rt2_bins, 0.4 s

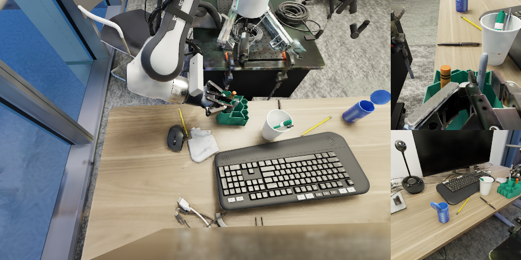R 585 -146 115, -2 92 -39, 100 2 -1, 26. Camera 958 -261 651, -44 0 -90, -2 100 1

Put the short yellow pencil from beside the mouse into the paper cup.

0 128 114 140 128 129 127 181
